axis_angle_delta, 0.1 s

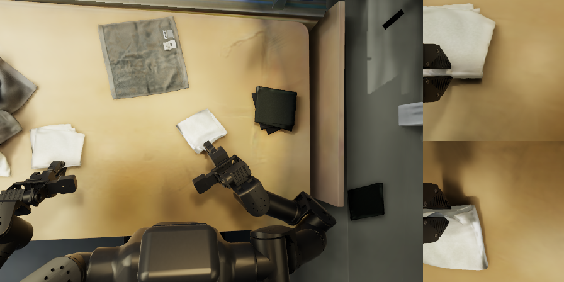R 281 -131 47, 30 18 -94, 80 48 35, 11. L 214 413 37, 32 2 -95, -95 -6 -32, 9. Camera 299 2 1062, 1 -14 -99, -1 -99 14

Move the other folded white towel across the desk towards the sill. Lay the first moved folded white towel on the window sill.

right position: 0.1 -0.1 2.7; rotation: -0.74 -0.67 -0.02 0.2; gripper: 0.0
left position: 0.2 0.0 2.9; rotation: -0.12 -0.62 -0.78 0.2; gripper: 0.0
